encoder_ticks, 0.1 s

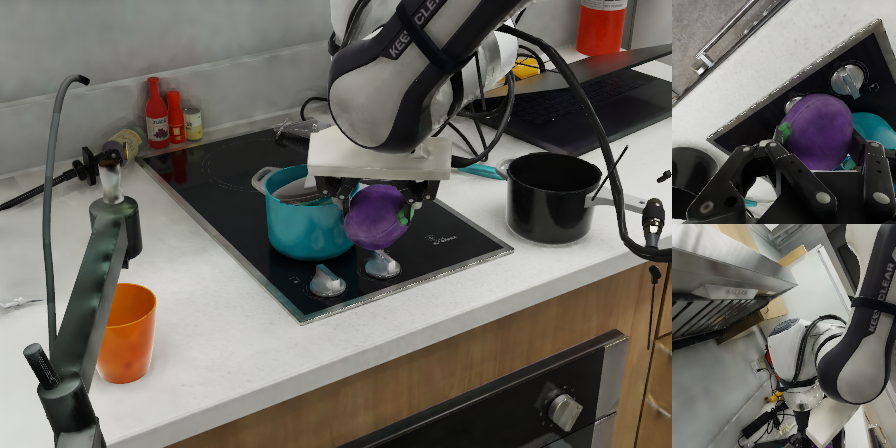R joints 10 21 5 -117 -23 151 52, 638 152 87, 28 -9 -96, 32 95 0, 63. Camera -276 404 599, 85 -19 -48, -22 -98 0
2166,2283,2100,715,1789,3762,2643,63

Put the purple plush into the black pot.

2077,2225,2122,730,1920,3655,2448,22
